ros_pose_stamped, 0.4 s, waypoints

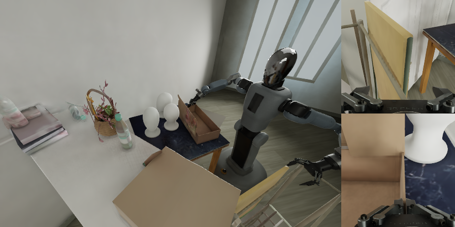R 314 -621 90, 74 -5 -67, -7 -100 1, 5. L 300 446 292, 77 -32 -56, -38 -93 0, 103. Camera 1068 534 1010, -34 -73 -59, -91 42 0
right_pose: {position: {x: 0.3139, y: -0.6214, z: 0.0901}, orientation: {x: 0.913, y: -0.030, z: 0.407, w: 0.017}}
right_gripper: {position: 0.0046}
left_pose: {position: {x: 0.3001, y: 0.4457, z: 0.2916}, orientation: {x: 0.866, y: -0.170, z: 0.460, w: 0.091}}
left_gripper: {position: 0.1032}

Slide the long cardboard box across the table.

right_pose: {position: {x: 0.3068, y: -0.5598, z: 0.0901}, orientation: {x: 0.914, y: -0.044, z: 0.404, w: 0.017}}
right_gripper: {position: 0.0000}
